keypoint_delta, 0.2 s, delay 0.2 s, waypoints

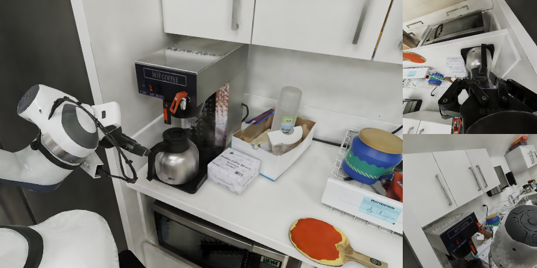R -184 479 666, 47 73 50, -74 2 67, 58. Camera 703, 0 54 84, 100 0 0

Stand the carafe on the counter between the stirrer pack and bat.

R490518519510488506504487514
